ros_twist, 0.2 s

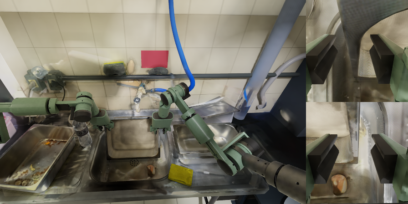R 669 -52 203, 34 2 -94, 6 -100 0, 36. L 686 264 204, 37 2 -93, 7 -100 1, 36. Base. Camera 99 0 836, 80 -1 -59, 0 -100 2

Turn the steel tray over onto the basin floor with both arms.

right_twist: {linear: {x: 0.017, y: 0.004, z: 0.008}, angular: {x: 0.01, y: -0.02, z: -0.01}}
right_gripper: {position: 0.038}
left_twist: {linear: {x: 0.000, y: -0.002, z: 0.000}, angular: {x: 0.00, y: 0.00, z: 0.00}}
left_gripper: {position: 0.038}
cmd_vel: {linear: {x: 0.000, y: 0.000}, angular: {z: 0.00}}
